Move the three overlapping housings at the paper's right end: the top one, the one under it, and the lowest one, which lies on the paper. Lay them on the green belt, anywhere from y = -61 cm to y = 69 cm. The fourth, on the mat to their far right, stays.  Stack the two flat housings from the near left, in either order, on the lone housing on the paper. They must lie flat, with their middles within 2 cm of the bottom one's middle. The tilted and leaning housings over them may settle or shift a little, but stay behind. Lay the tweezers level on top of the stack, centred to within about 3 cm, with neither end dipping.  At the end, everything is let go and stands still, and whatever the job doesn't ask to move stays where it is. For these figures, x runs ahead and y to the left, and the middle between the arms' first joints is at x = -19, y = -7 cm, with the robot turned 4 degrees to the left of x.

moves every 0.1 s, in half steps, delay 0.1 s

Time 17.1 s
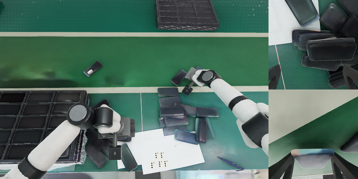C564 R598686362531585542421499561052e591596266 L489657277500600497400500498090e431598218

R494510494
R496508493
R498506497
R501504497
R498504497
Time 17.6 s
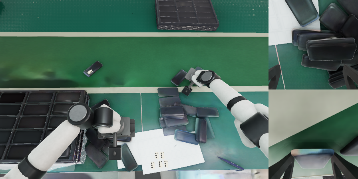C564 R598687361531586541421499561052e590597266 L489657277500600497400500498090e431598218

R499504498
hold
hold
hold
hold
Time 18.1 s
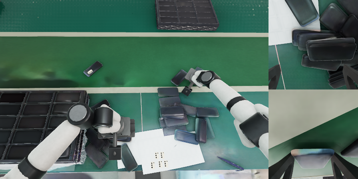C564 R598688361531586541420500561053e589597266 L489657277500600497400500498090e431598218

hold
R500498500500500500519
R500496500500500500519
R501484497500500500514
R502472496
R507462500503500498500
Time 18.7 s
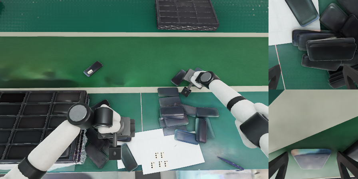C564 R595688359529587540420500560070e590595266 L489657277500600497400500498090e431598218

R515460504
R514470493502500499500
R514478481502498499500
R513478477
R515476476501498497500
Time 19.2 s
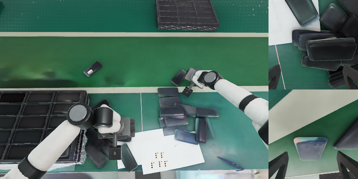C564 R594682357528586542418498557070e598590263 L489657277500600497400500498090e431598218

R513476477
R513476477501498497500
R512478475
R511482481502500499500
R510488479502498499500
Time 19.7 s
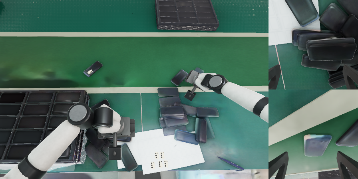C564 R594678351526586543416498555070e607585260 L489657277500600497400500498090e431598218

R508492473
R506494469500498500500
R504492471
R509492470500498500500
R506494469
